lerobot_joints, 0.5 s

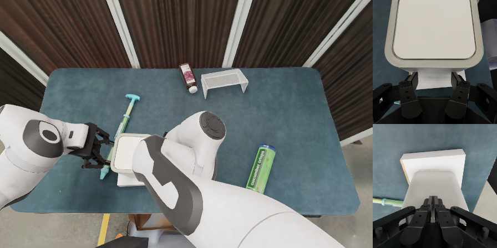R joints 14 -1 23 -144 52 151 38, 388 85 178, 1 48 -88, -100 1 0, 2. L joints 32 -11 -18 -151 -39 126 87, 386 256 176, 0 -47 -88, -100 1 0, 54. Camera 219 -26 864, 39 3 -92, 4 -100 -1
{"right_j1.pos": 14.4, "right_j2.pos": -1.4, "right_j3.pos": 22.5, "right_j4.pos": -144.1, "right_j5.pos": 52.2, "right_j6.pos": 150.7, "right_j7.pos": 37.9, "right_grip.pos": 2, "left_j1.pos": 31.8, "left_j2.pos": -11.4, "left_j3.pos": -17.9, "left_j4.pos": -151.3, "left_j5.pos": -39.0, "left_j6.pos": 125.6, "left_j7.pos": 87.0, "left_grip.pos": 63}

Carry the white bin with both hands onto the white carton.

{"right_j1.pos": 13.6, "right_j2.pos": -4.0, "right_j3.pos": 21.4, "right_j4.pos": -145.5, "right_j5.pos": 52.3, "right_j6.pos": 148.3, "right_j7.pos": 36.4, "right_grip.pos": 17, "left_j1.pos": 32.9, "left_j2.pos": -11.4, "left_j3.pos": -16.5, "left_j4.pos": -150.1, "left_j5.pos": -37.3, "left_j6.pos": 123.3, "left_j7.pos": 87.5, "left_grip.pos": 63}
